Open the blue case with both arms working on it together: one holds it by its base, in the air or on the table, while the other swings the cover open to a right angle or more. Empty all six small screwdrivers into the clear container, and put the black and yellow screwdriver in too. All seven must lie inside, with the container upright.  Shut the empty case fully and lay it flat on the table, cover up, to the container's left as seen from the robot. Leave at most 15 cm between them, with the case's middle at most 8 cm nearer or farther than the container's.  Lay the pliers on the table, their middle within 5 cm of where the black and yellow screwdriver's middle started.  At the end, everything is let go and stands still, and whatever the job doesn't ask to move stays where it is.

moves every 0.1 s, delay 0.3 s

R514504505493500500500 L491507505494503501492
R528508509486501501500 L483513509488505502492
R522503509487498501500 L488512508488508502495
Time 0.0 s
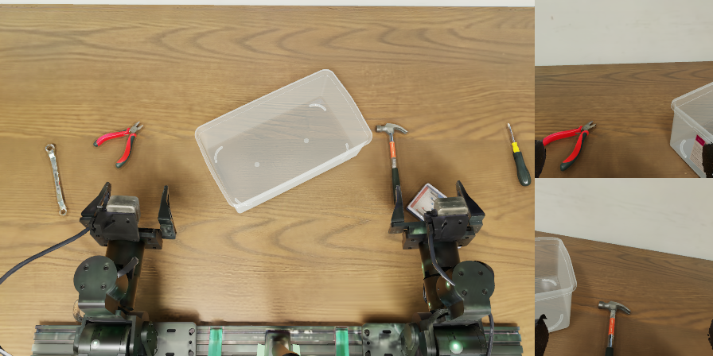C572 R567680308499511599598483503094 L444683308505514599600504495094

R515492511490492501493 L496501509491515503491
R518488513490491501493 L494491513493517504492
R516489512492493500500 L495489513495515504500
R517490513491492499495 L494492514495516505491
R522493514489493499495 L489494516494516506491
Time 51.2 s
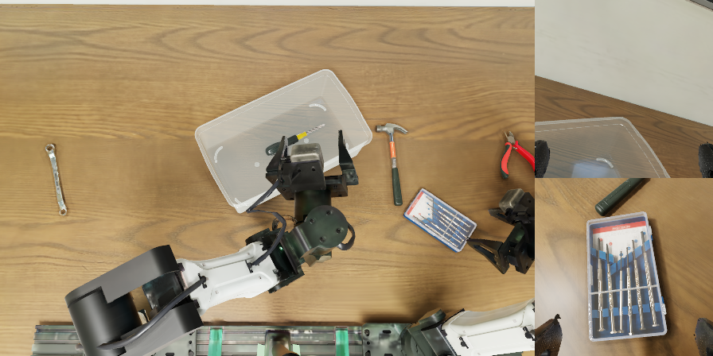C572 R599708296442570541567512573078 L517670327504504600595470498090

R498497502502501502500
R498499501
hold
hold
hold
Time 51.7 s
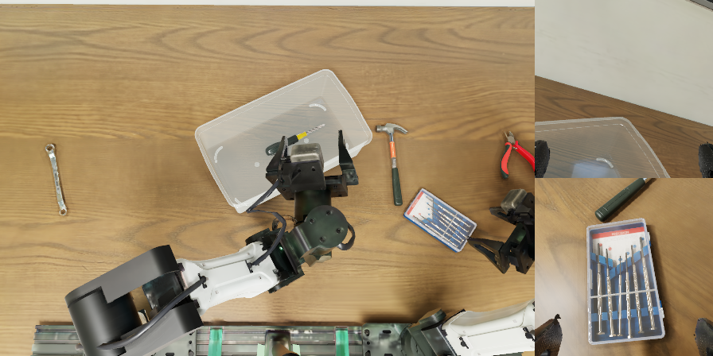C572 R599707297441568543567511573078 L517670327504504600595470498090

hold
R488510504502497500506
R477519508505495499506
R476518507505495500500
R474515509504495501505
R478515511505496500505
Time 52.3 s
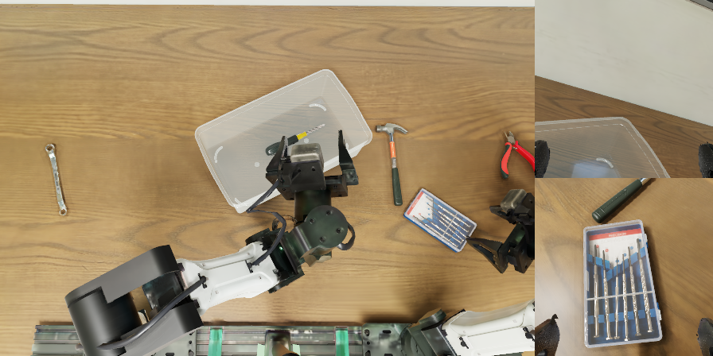C572 R598709298442567545567508574082 L517670327504504600595470498090

R476515511504496500500
R481510507
R485508506499500503500
R487508506499501503500
R487509506498501503500
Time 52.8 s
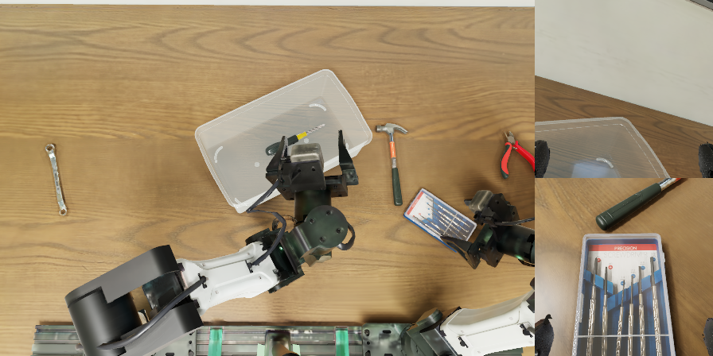C572 R590716301441566546561499579088 L517670327504504600595470498090

R487508504497501503500
R488507503497502503500
R489507503497502503500
R489506503497501503500
R490506503498501503500
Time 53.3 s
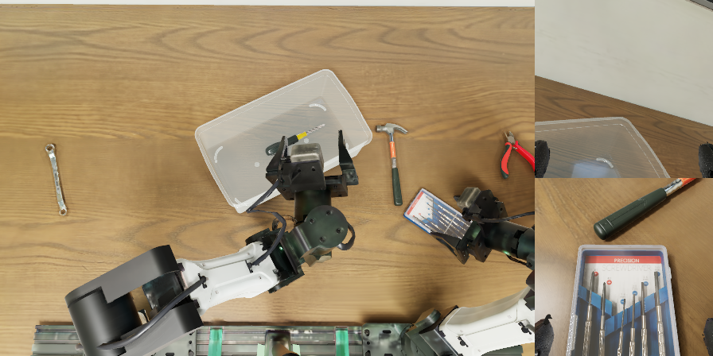C572 R587718304440565547560498580088 L517670327504504600595470498090

R491506502498501503500
R492505501497501503500
R493503500497501503500
R494502500
R495502500
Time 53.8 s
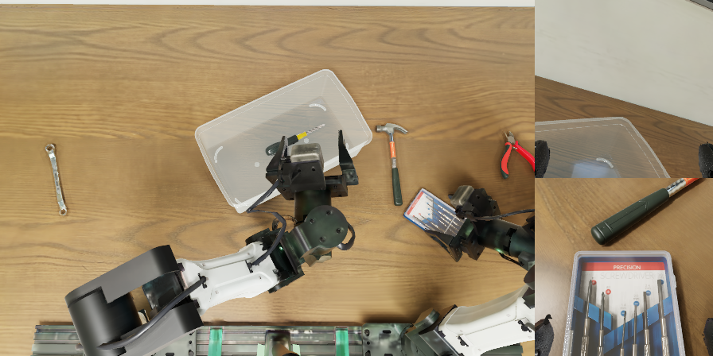C572 R585720305440565547561498579088 L517670327504504600595470498090

R495502500
R496502500
R497502499
R499501500
hold
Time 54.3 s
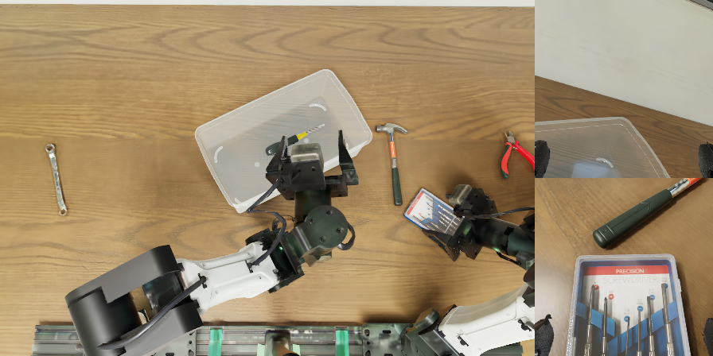C572 R584721306440565546561501579088 L517670327504504600595470498090

hold
hold
hold
R500500500501500499472
R500500500501500499472
R500499500500500500487
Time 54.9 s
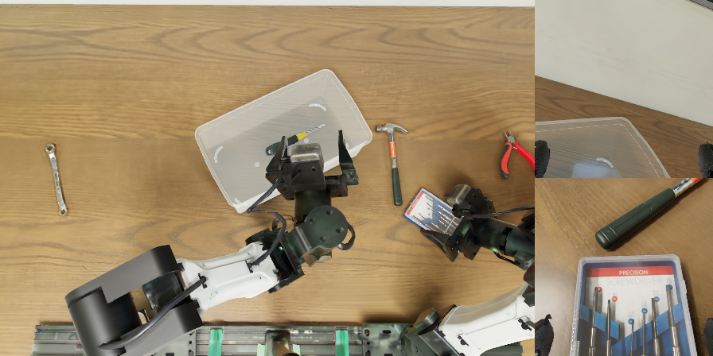C572 R583721305439565546562503579088 L517670327504504600595470498090

R499499499500500500492
R500499500500500499492
R500500500500500500492
R500494501
R500489502
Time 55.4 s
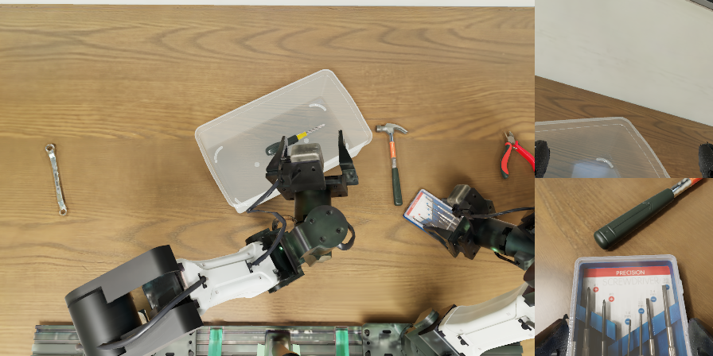C572 R584721306439565546562502579069 L517670327504504600595470498090

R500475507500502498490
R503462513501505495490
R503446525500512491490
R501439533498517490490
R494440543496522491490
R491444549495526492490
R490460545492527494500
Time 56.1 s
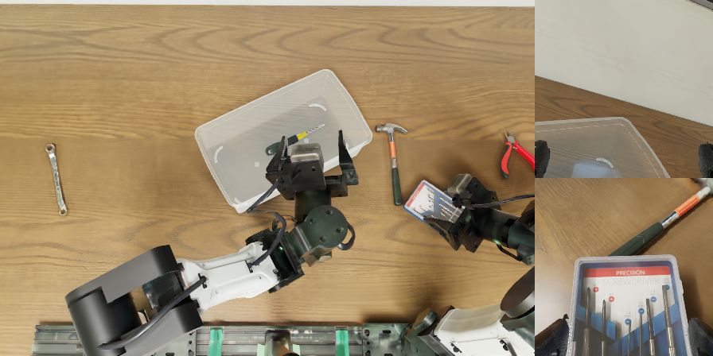C572 R581710309443567548565500576068 L517670327504504600595470498090

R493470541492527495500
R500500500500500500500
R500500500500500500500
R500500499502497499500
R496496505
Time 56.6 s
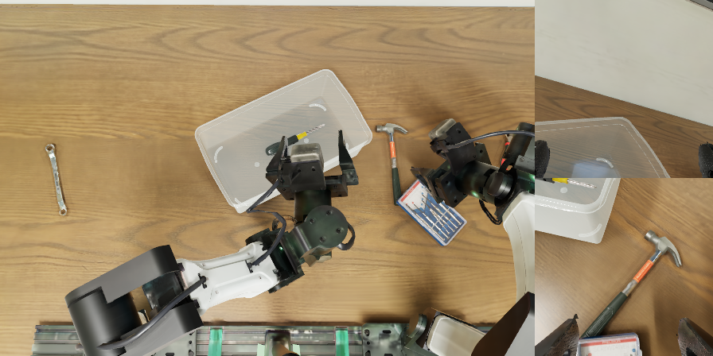C572 R572694325459574554576496564058 L517670327504504600595470498090

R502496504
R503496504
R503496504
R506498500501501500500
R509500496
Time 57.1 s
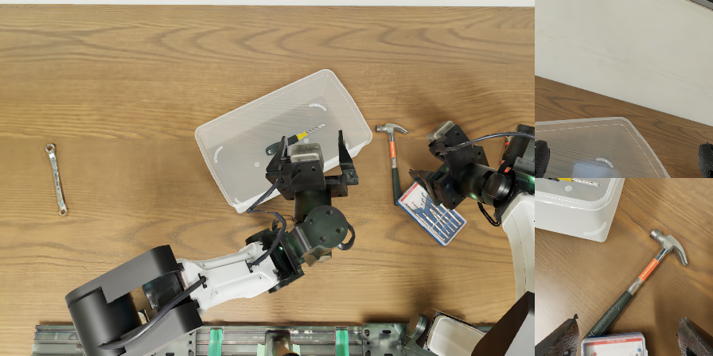C572 R571695323457574553575497566058 L517670327504504600595470498090

R515504488501499502507
R520508479501498504507
R522512472502496506510
R521515468503494507507
R517513472504493506500
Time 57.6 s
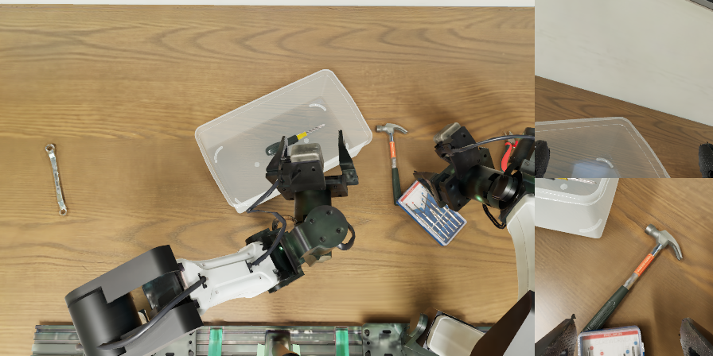C572 R575695322458573554577498564062 L517670327504504600595470498090

R517512474506492505507
R516511474506492505506
R518509477507493504500
R514503488509493500500
R514499493510493498500
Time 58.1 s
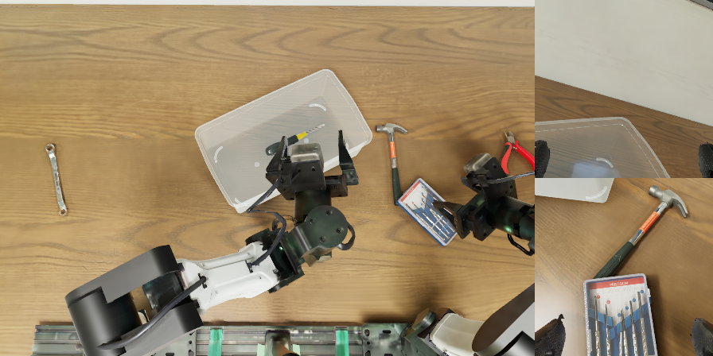C572 R584701309450569552577508563075 L517670327504504600595470498090

R514498494508495499500
R515500492506496500500
R513501493506497499500
R512500495506497499500
R510499495505497499500
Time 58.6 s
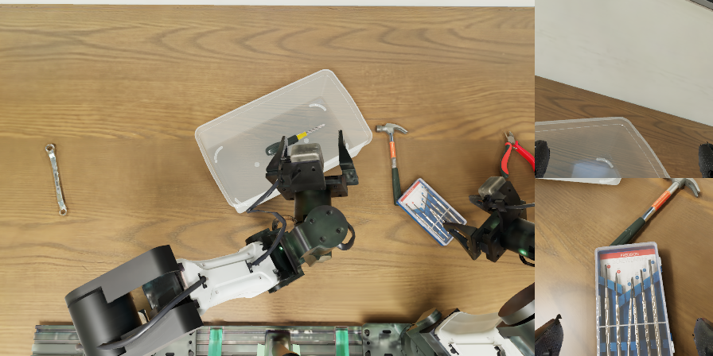C572 R589704302444565552574511567076 L517670327504504600595470498090

R510499496504497500500
R510500496504498500500
R510501495504498499500
R508500496503499499500
R506498498503499499500
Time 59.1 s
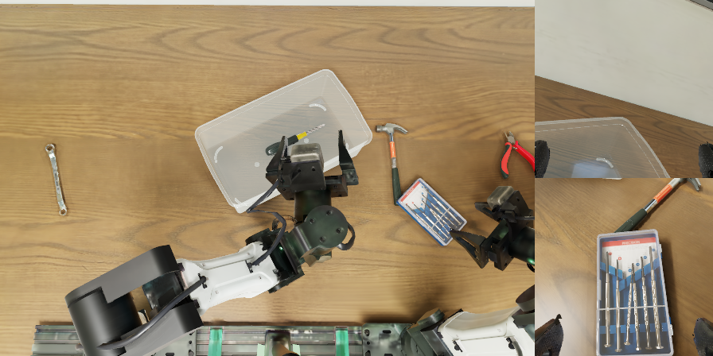C572 R591705299441562552572511569076 L517670327504504600595470498090

R505498500
R505498500
R505498500
R504498500
R503499500
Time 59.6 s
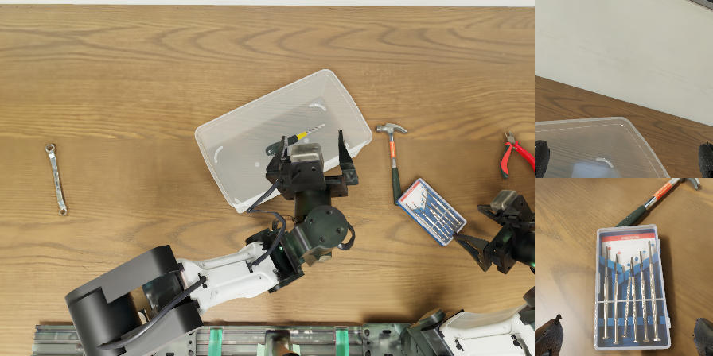C572 R593706298441561552571509569076 L517670327504504600595470498090

hold
hold
hold
hold
hold
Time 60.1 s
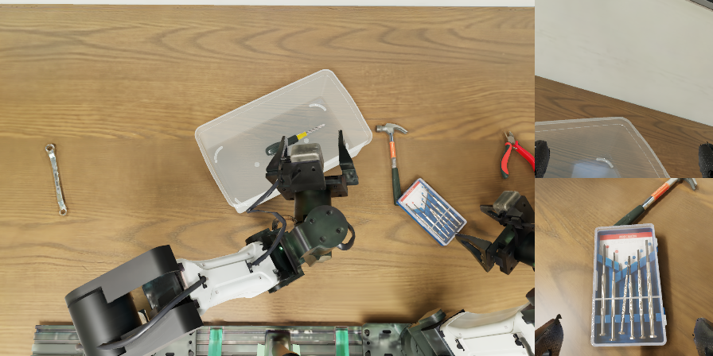C572 R594706298441561553571508570076 L517670327504504600595470498090

R491508508503500500509
R482517517506500499509
R473521518505500502500
R466518514502501507500
R471514512501503507500
R474512510499503507500
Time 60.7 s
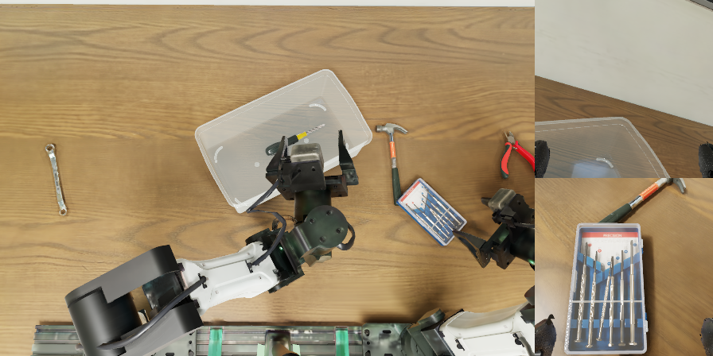C572 R594709302445561557570498571085 L517670327504504600595470498090

R477510507498503507500
R482507504497503507500
R483506502496502507500
R485506502497502505500
R485507501497501505500
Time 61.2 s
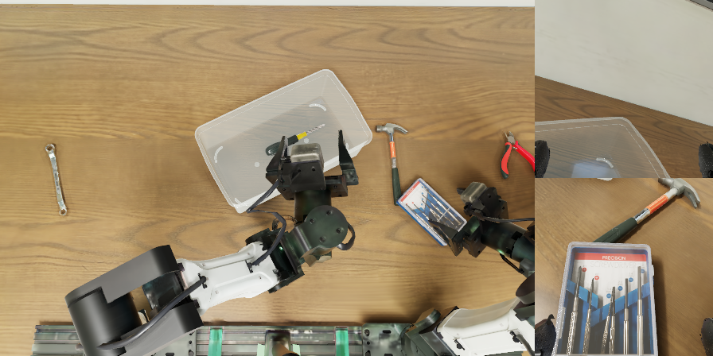C572 R586715308444557560570495571085 L517670327504504600595470498090

R484508500496502505500
R486507499496501505500
R486507498495501505500
R487507499496501504500
R488507498497501504500
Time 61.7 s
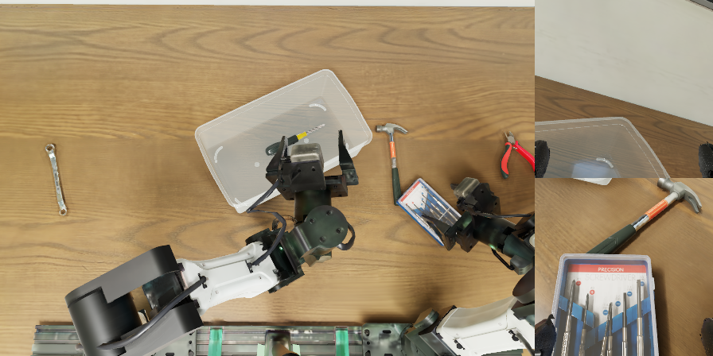C572 R584716311444556561571495570085 L517670327504504600595470498090

R489506495496501504500
R490505494496501504500
R490504495497500503500
R490504495497500503500
R491504495497500503500
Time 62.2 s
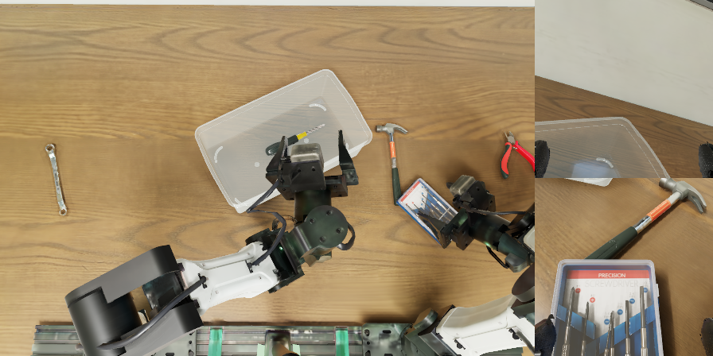C572 R583717312444556561572497570085 L517670327504504600595470498090

R493503496
R496502498
R498501499
hold
hold
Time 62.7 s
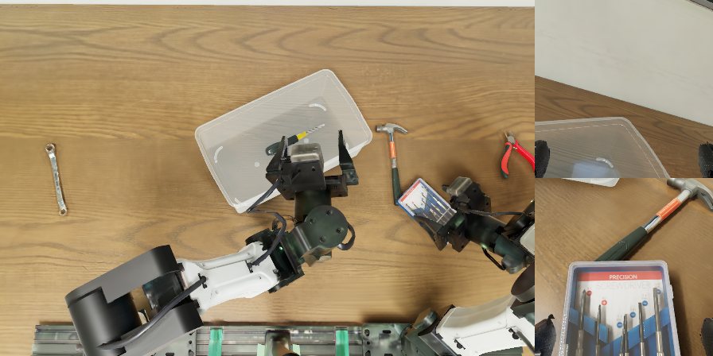C572 R581718311442556559572500570085 L517670327504504600595470498090

hold
R500502499
R500503498
R499503497
R499503497
R500503498
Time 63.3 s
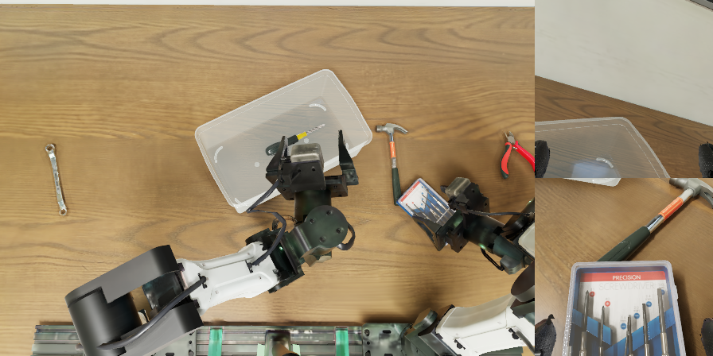C572 R580718311442556559572501570085 L517670327504504600595470498090

R501502499
hold
hold
hold
hold
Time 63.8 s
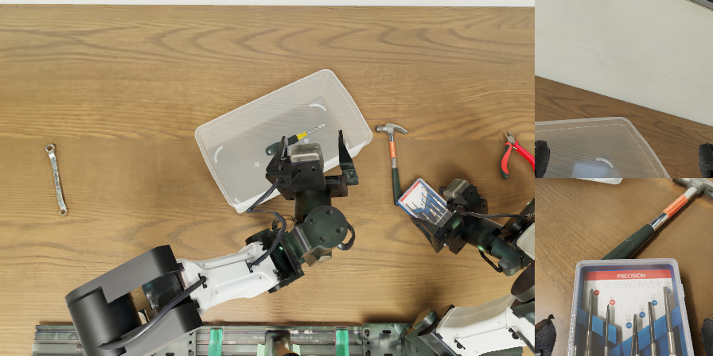C572 R579719310442556559572501570085 L517670327504504600595470498090

hold
hold
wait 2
R501500500500500499475
R500500500500500499475
R501500500500500500488
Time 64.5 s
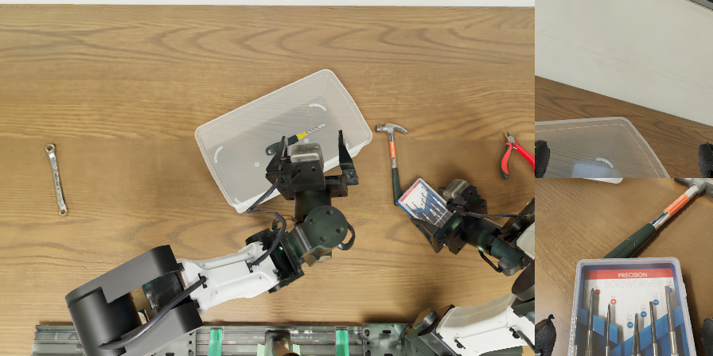C572 R579719310442556559572501570085 L517670327504504600595470498090

R501500500500500500492
R500500500500500500492
R501500500500500499492
hold
hold
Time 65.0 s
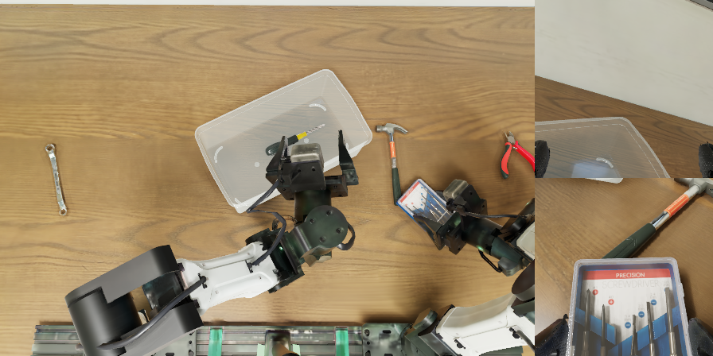C572 R579719310442556559571501570069 L517670327504504600595470498090

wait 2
R500495501
R500490502
R501476505500502498490
R502463508501504497490
R500445519500509495490
R497436527498514494490
R491435539495519493490
R487441546493524495490
R486458545491525498490
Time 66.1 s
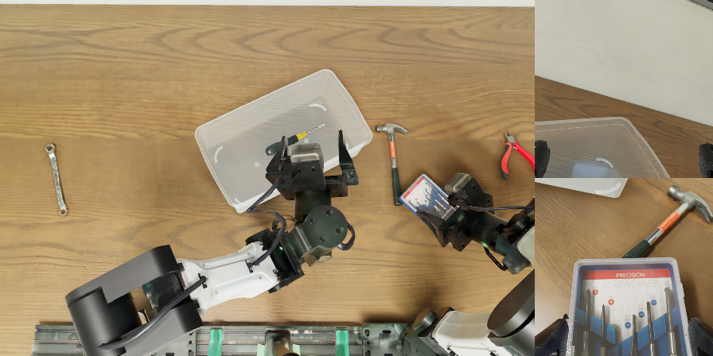C572 R579712310446560559573498569069 L517670327504504600595470498090

R491469543491526498490
R493475541493525497490
R499480531496519498490
R498483532497518498490
R494484536497518497490
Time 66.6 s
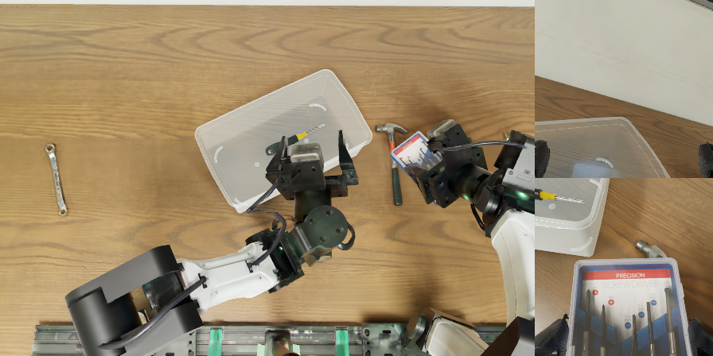C572 R570692327465570562583492556069 L517670327504504600595470498090

R487481542498517496490
R486480542499518495490
R485480541499519494490
R485481539499519494490
R481480536499519494490
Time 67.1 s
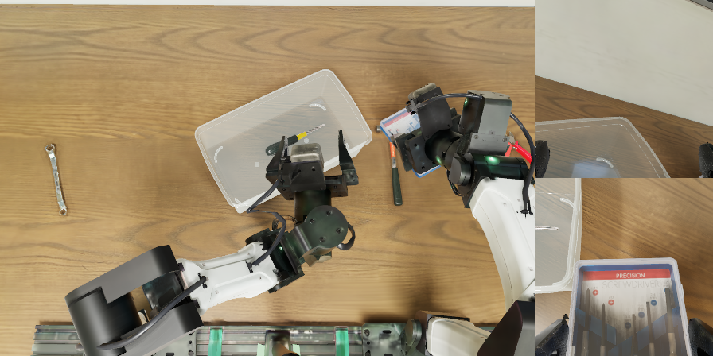C572 R565690338478576561589490545069 L517670327504504600595470498090

R478479533500520494490
R476478531501519495490
R472478526502520495490
R470478522502520494490
R468478519503519495490
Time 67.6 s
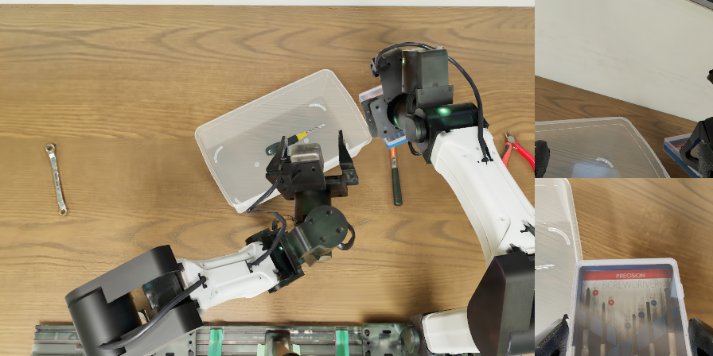C572 R553686351496583556593483532069 L517670327504504600595470498090

R467478515504519495490
R468479510504520495490
R469480508505519495490
R479483509507516497490
R484484508507514498490
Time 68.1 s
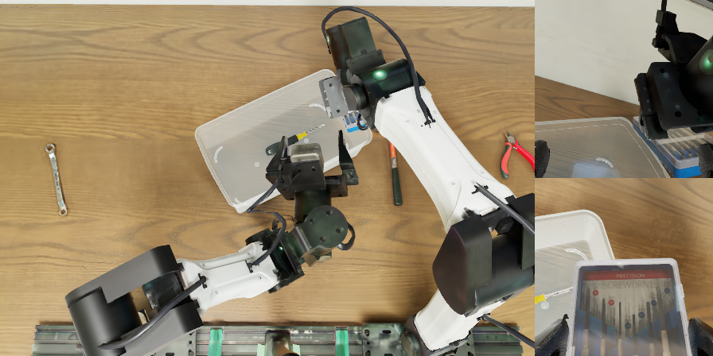C572 R538683356513586549595475519069 L517670327504504600595470498090

R486485506506512499490
R484485506506510499490
R484487505506509500490
R487488505506508500490
R490489505506507500490
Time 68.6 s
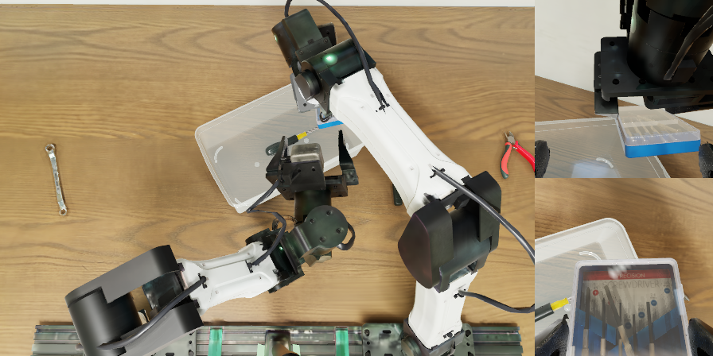C572 R528681356524586546595469508069 L517670327504504600595470498090

R490489505506507499490
R490490504505506499490
R489490505505506499490
R491491505505505500490
R494491506506505500490
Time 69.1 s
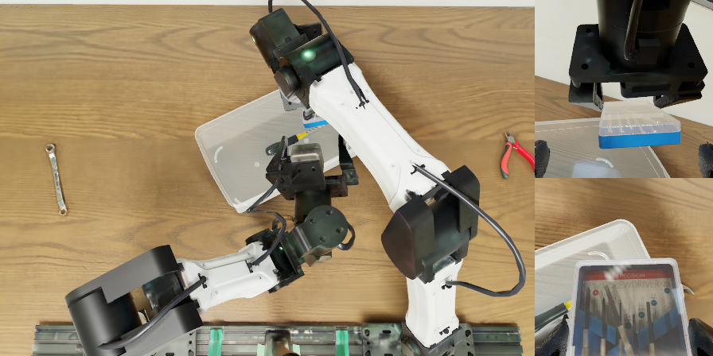C572 R524680355528585545594467504069 L517670327504504600595470498090

R497491505505504500490
R498491504505504500490
R498491505505503500490
R498492504505503500490
R499494503504502500490
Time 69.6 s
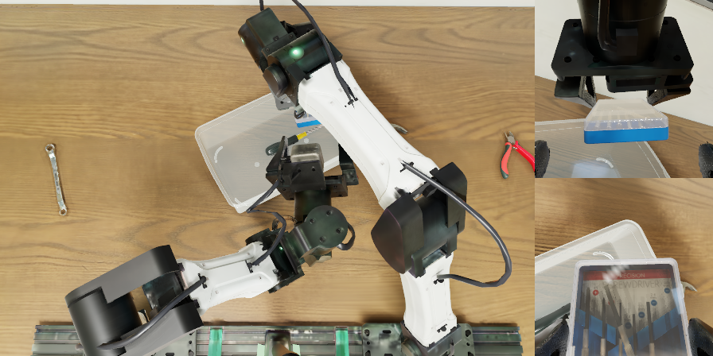C572 R521679355529585544594467502069 L517670327504504600595470498090

R500496502
R500497502
R499498502
hold
hold
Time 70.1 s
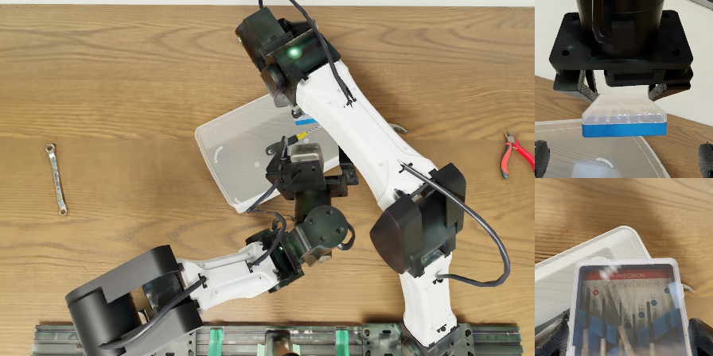C572 R521678356531583546594466499069 L517670327504504600595470498090

hold
R499497500501501502490 L500498501501500502500
R500494500502501505490 L500496501502501504500
R500489499503502509490 L500494504504502508500
R502485496504503511490 L500495506506502512500
R504481492503504514490 L500500512508503516500
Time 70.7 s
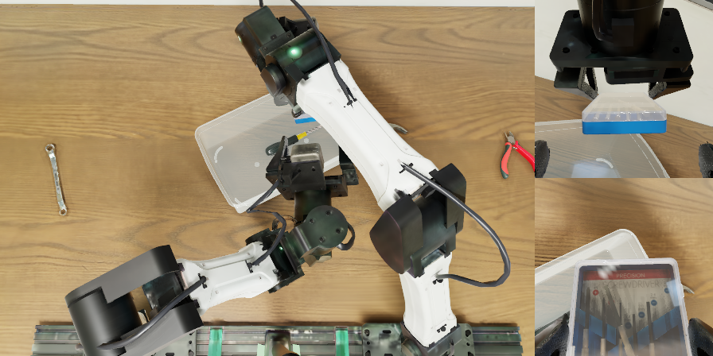C572 R521677356531583547594466497069 L517670327504504600595470498090

R506475490504504516490 L500507516508503519500
R507477492504504513490 L498512515504501518500
R508480492503503511490 L500511514504501516500
R507487492501502509490 L501507513504502511500
R506490492500502508490 L500507514504501510500
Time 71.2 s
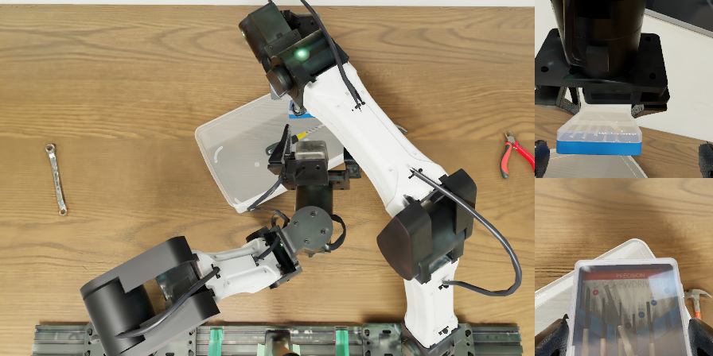C572 R519675357523583551597477493069 L519665329506493600596473492090

R507489492501502507490 L500505514504501509500
R506488493501501507490 L501503513504501506500
R507487492501501506490 L502501514504501505500
R507487493501501506490 L502500514504501503500
R507489493501501505490 L502498512503501502500
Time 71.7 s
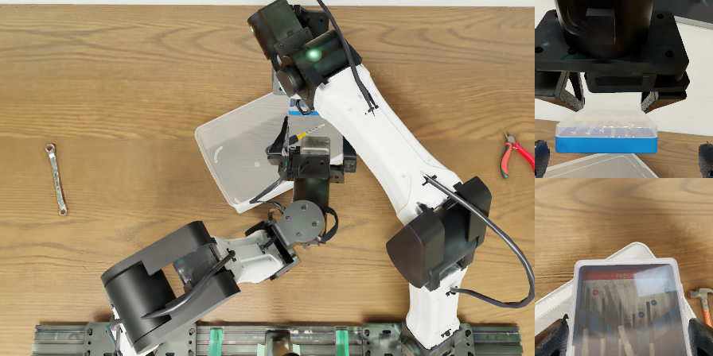C572 R519672357518583553598486489069 L519667333509487599599486490090

R507490493500501504490 L502497509
R507491493500500504490 L502496507
R507491493500500504490 L502496506
R507491493500500504490 L502497506
R505491495 L501497506
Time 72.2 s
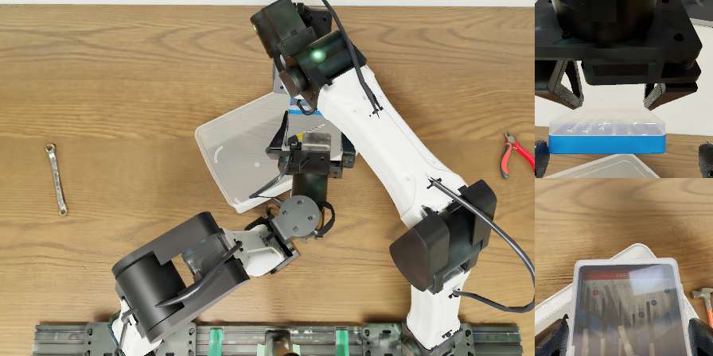C572 R519670357516582554599488488069 L519669335510485598599490489090

R502495497 L500498505
R501501498 L500499503
R500504499
R500503500
hold
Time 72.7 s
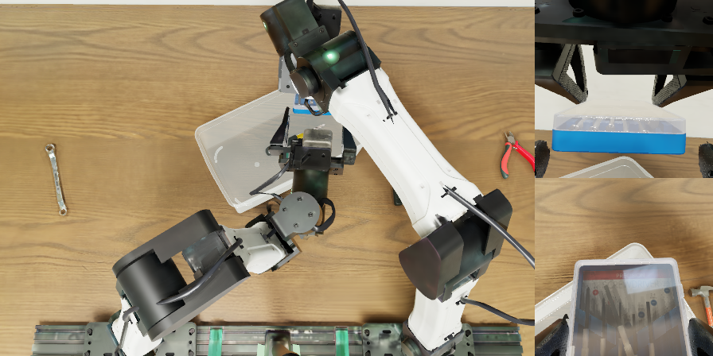C572 R521667355513583555599492488069 L519668337510484598599490488090

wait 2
L499501505
L499502508
L498503510
L500503508
L501503507499501500500
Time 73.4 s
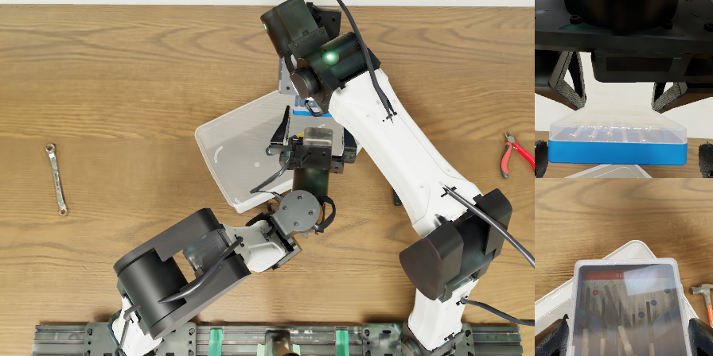C572 R521668355513583554599492488069 L519668337510484598599490488090

L502503507
L501503506
L502503505
L502504504
L502504503
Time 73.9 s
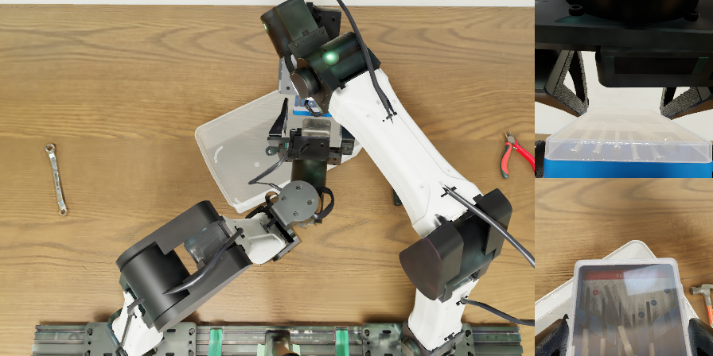C572 R521668355513583554599492488069 L518668341510484598599491489090

L501504501
L501503501
L501503500
L501503500
L501502500
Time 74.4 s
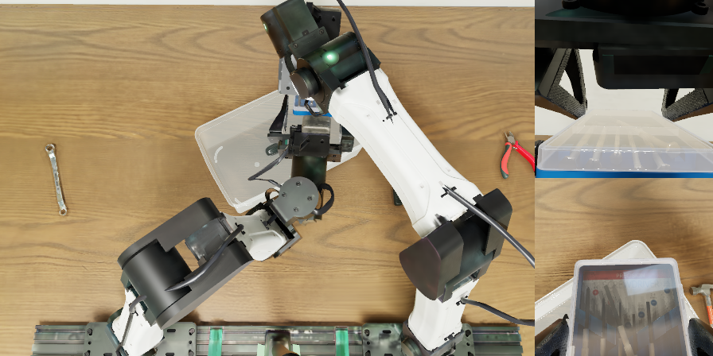C572 R521668355513583554599492488069 L519668343510484598599491489090

hold
hold
hold
hold
L500500500499499500470
